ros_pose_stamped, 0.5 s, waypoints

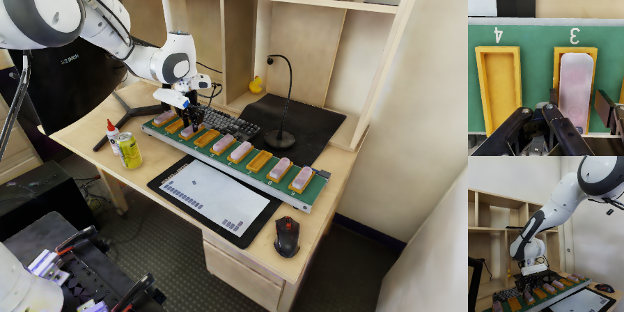R 680 172 67, -1 1 -100, 1 100 1, 44. Camera 86 -468 632, 62 45 -64, 58 -81 -1
pose: {position: {x: 0.6798, y: 0.1716, z: 0.0668}, orientation: {x: -0.003, y: -1.000, z: -0.005, w: 0.004}}
gripper: {position: 0.0443}

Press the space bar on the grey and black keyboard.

pose: {position: {x: 0.6882, y: 0.1705, z: 0.1079}, orientation: {x: -0.006, y: -0.998, z: -0.001, w: -0.058}}
gripper: {position: 0.0456}
